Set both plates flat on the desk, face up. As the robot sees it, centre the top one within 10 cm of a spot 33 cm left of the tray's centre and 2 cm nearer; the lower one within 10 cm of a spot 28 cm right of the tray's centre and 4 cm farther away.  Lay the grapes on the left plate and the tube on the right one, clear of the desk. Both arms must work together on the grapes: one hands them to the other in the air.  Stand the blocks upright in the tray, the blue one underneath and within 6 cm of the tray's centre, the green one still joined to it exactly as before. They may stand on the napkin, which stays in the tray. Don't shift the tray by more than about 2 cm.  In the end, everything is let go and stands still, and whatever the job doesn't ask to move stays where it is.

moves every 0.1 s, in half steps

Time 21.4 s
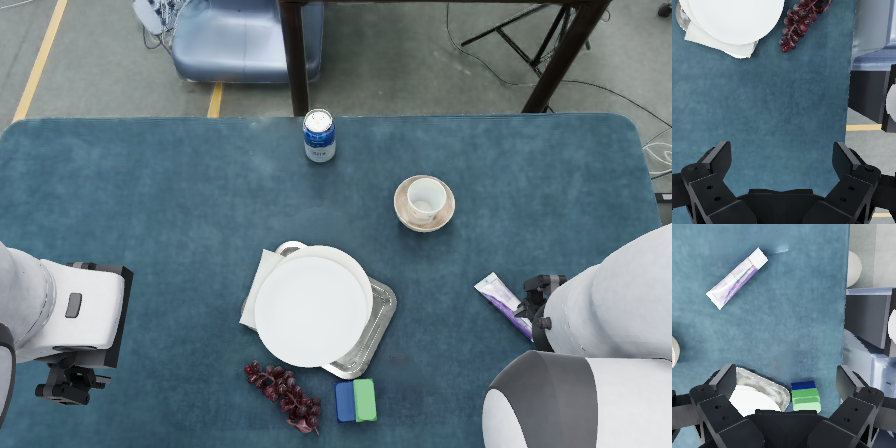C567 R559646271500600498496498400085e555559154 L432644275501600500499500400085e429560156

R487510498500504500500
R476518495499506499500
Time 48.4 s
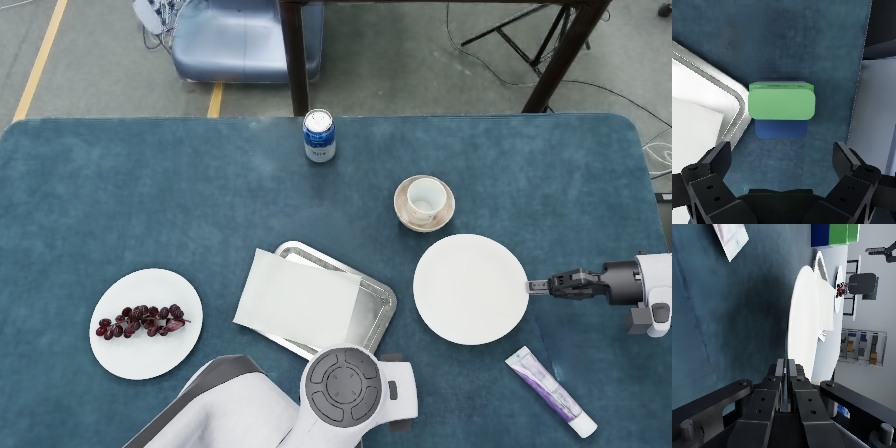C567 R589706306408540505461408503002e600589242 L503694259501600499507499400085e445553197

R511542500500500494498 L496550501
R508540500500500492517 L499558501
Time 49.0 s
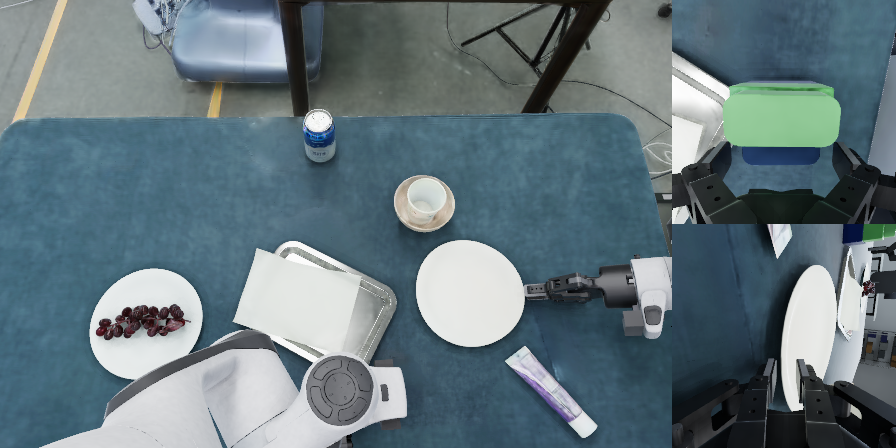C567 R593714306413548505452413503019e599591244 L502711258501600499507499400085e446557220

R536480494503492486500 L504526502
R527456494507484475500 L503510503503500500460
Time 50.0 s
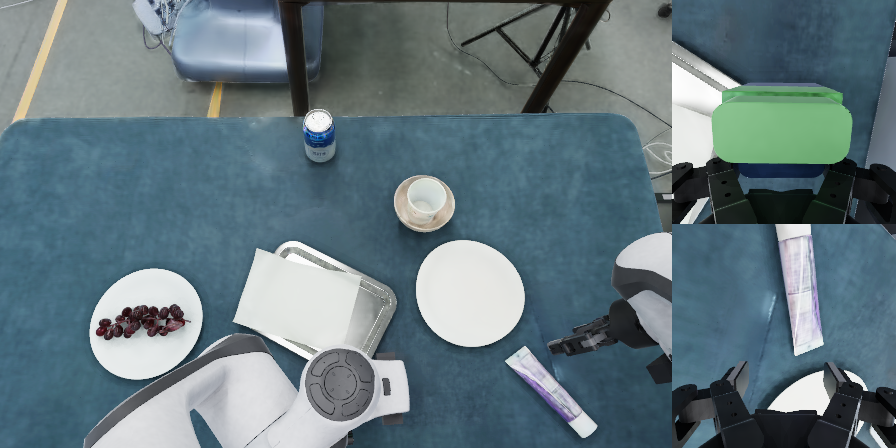C567 R598703280465593493416465458064e572558218 L502702262500600501507501400061e445555211

R499500411513472455500 L474472575
R499500414513474458500 L464502609
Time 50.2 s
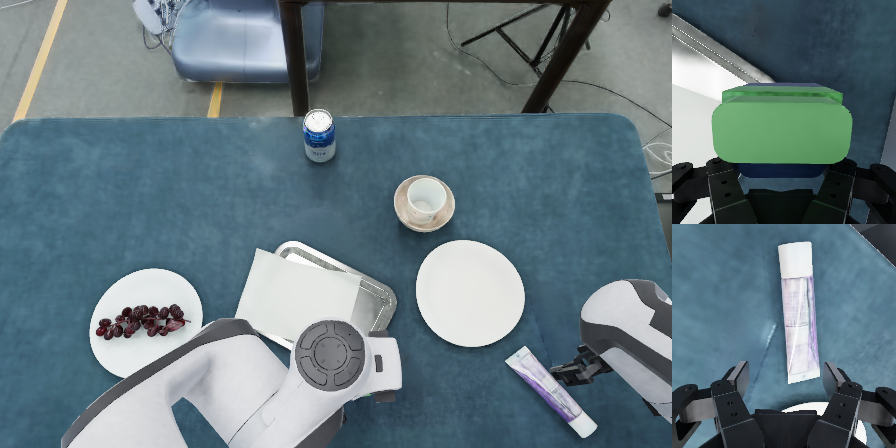C567 R598703271481598495417481448064e567554208 L499700271500600501507501400061e444555212

R499500416510476461500 L464510623
R502500441508484471500 L467510618
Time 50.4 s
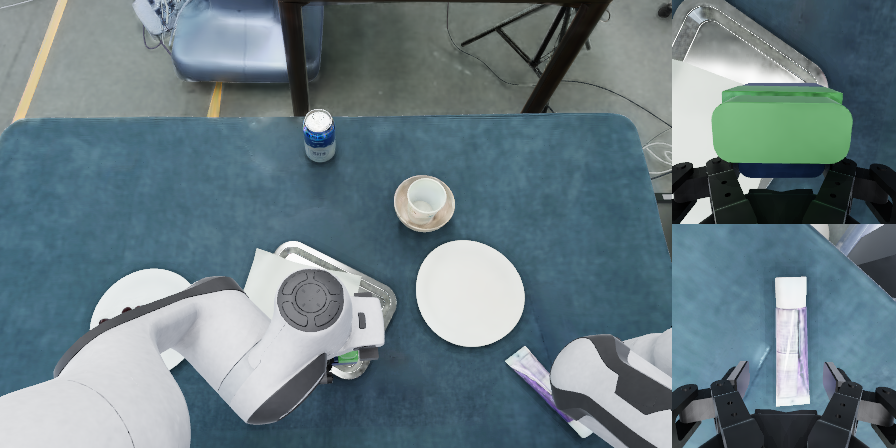C567 R598703263494600498419494441064e563552201 L494702284501600500507500400061e441557221

R503498462506490480500 L470508609
R505500487502494493500 L478504577
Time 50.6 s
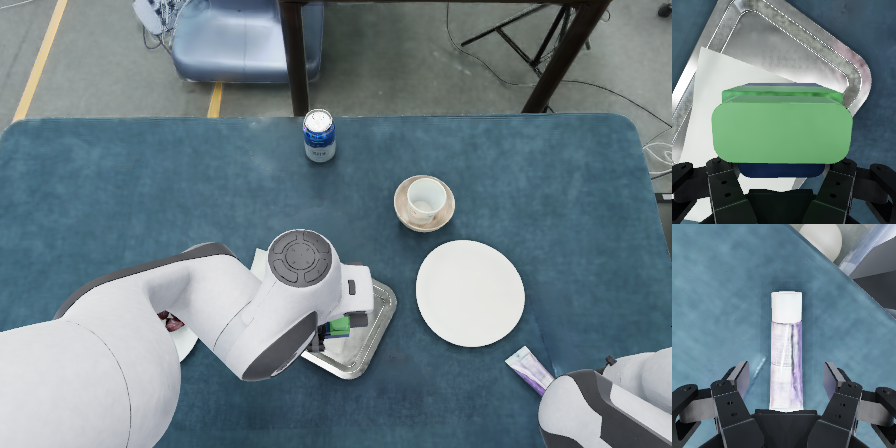C567 R598703260499600500421499439064e561552197 L491703295501600500507500400061e440560228

R503500497 L485502552
L496500517
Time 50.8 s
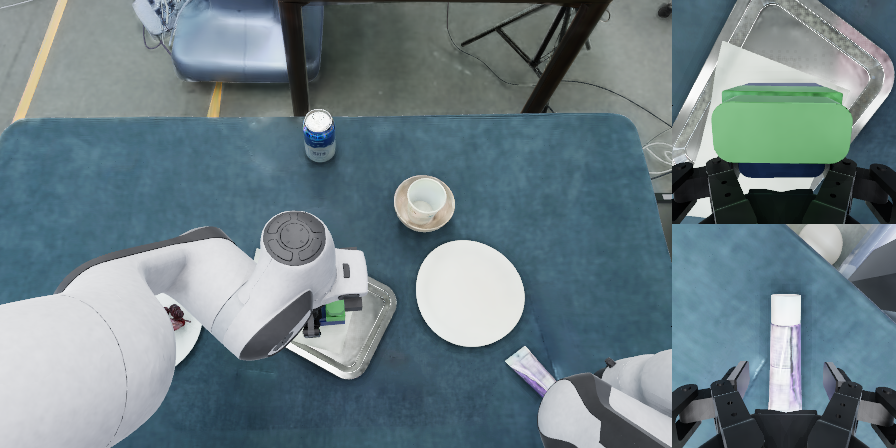C567 R598703260499600500421499438064e561552197 L490703299501600500507500400061e439561231

L498498504
hold
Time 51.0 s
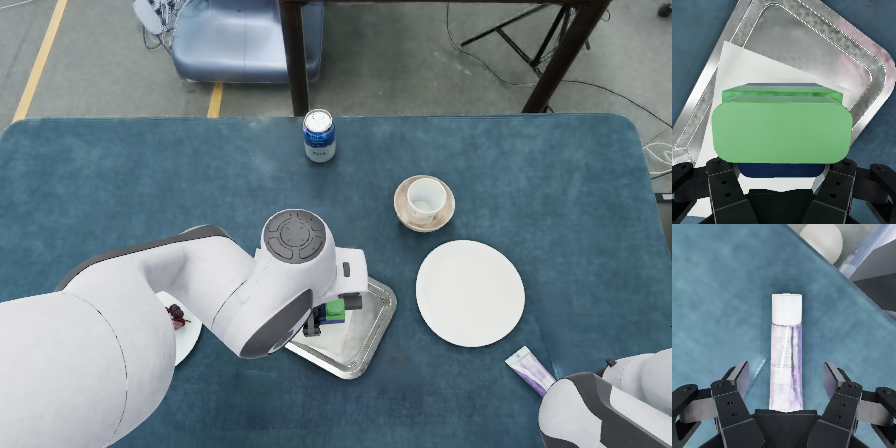C567 R598703260499600500421499438064e561552197 L490703299500600500507500400061e439561231

hold
hold
hold
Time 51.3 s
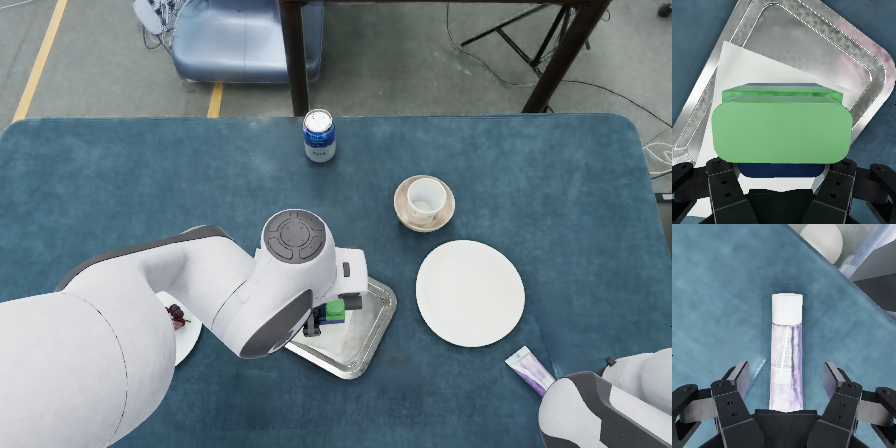C567 R598703260499600500421499438064e561552197 L490703299500600500507500400061e439561231

hold
hold
R500508500 L500506500
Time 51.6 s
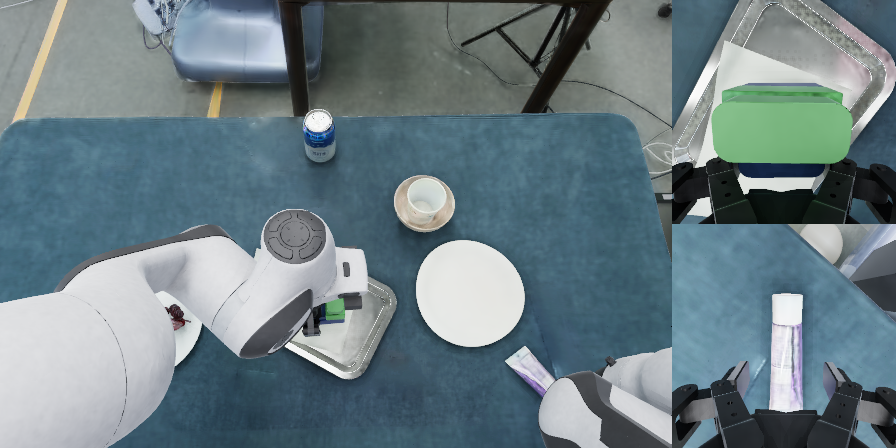C567 R598703260499600499421499438064e562552198 L490703299500600500507500400061e439561231

R501516499 L500516500
R501536499 L500532500
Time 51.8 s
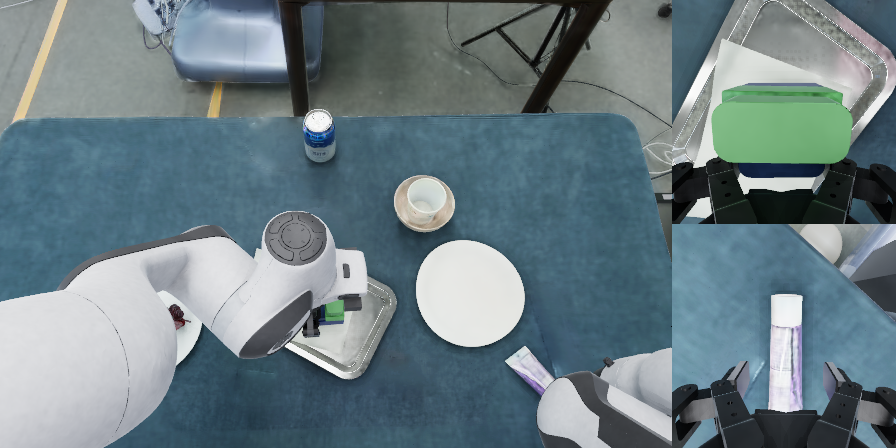C567 R598705259499600499421499438064e563552200 L490705299500600500507500400061e439562232

R501548499 L501542501
R503552500 L503536503
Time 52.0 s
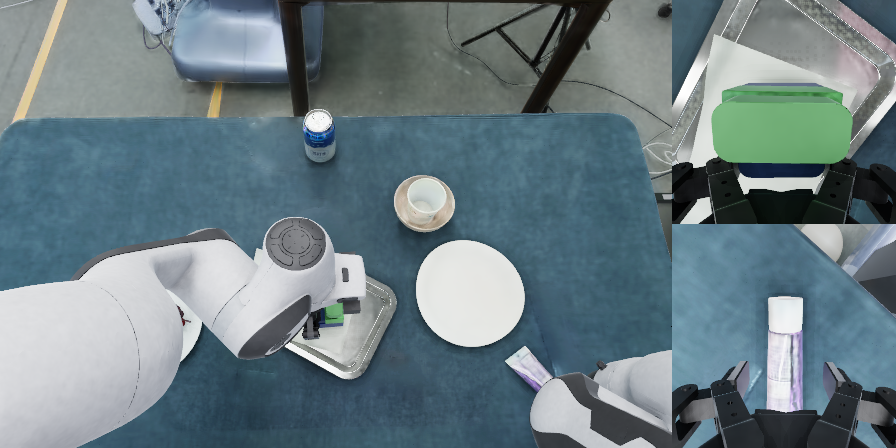C567 R598711259499600499421499438064e566554207 L490709299500600500507500400061e439564235

R501546504 L504526504
R500530503 L503514503500498500524
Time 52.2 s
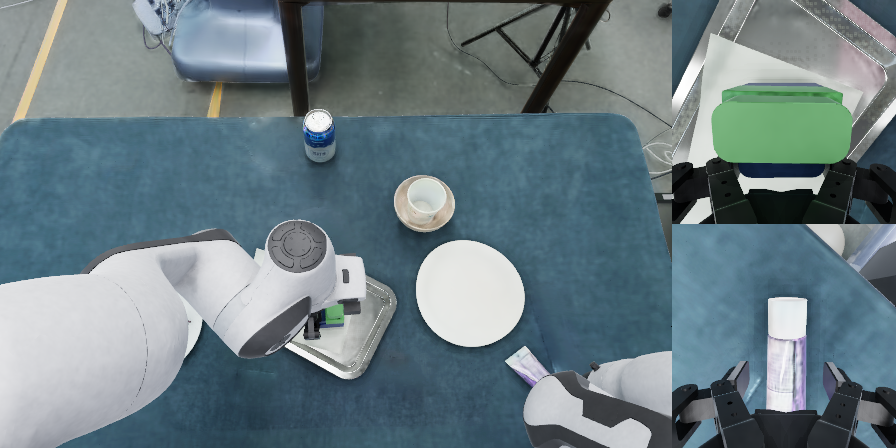C567 R599715259499600499421499438064e569556212 L490711299500600500507500400061e440565237

R499522501 L501508501500498500524
R500508503501500499460 L501496501501500499524
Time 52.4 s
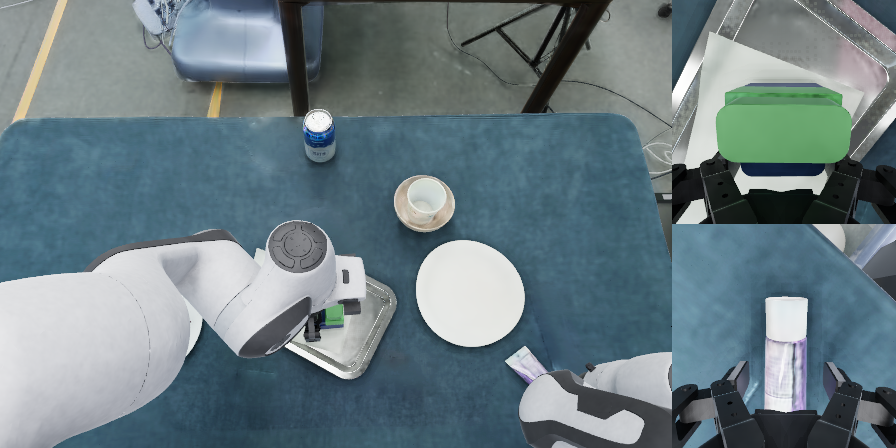C567 R598717259499600499421499438061e570557215 L490711299500600500507500400072e440565237

R501504501501500499460 L501486501501500499518
R500500500500500500460 L500456500500500500509
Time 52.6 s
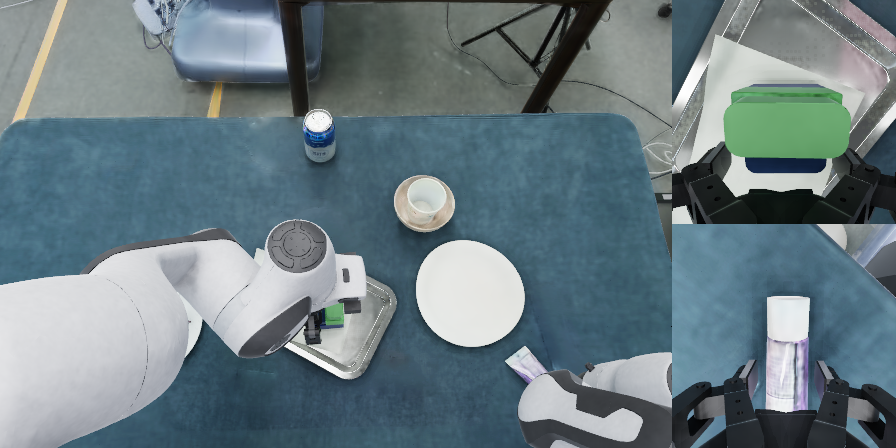C567 R598717259500600500421499438045e570557215 L490709299500600501507501400085e440564235

R500498500500500500460 L500432497
R500484500500500500460 L490406495
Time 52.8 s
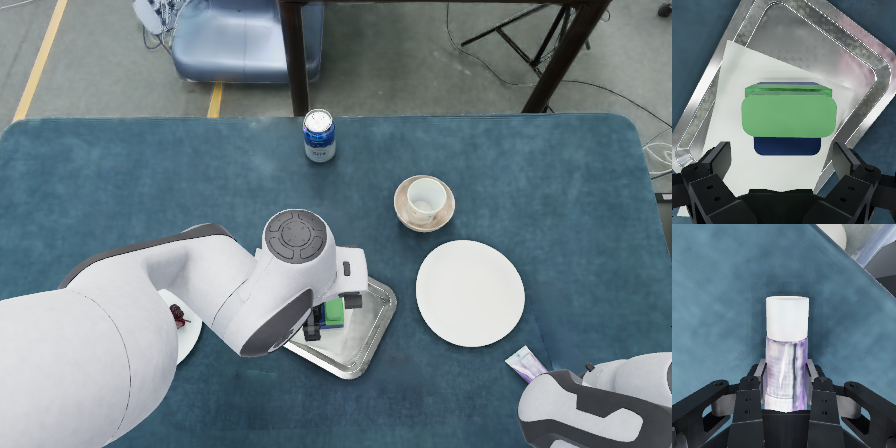C567 R598717259499600500421499438029e570557215 L490701300500600501507501400085e439560229

R500470500500500500470 L481404488
R494446505500500500473 L461414481
